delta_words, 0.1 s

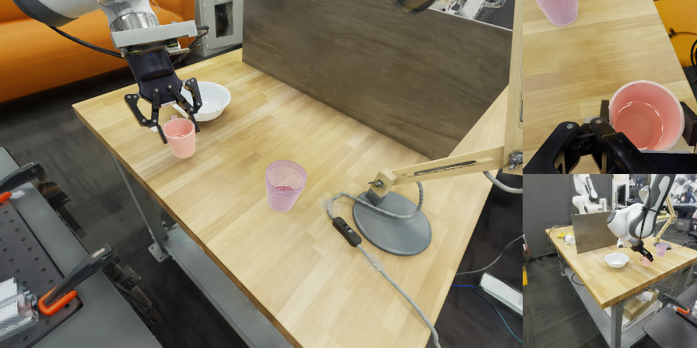R -139 343 413, 40 72 -57, -83 2 -56, 63. Camera 421, 5 74 68, 100 -7 0

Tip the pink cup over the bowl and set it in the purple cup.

R left 4 up 29 near 2 tipnear 2 tipleft 1 close 40
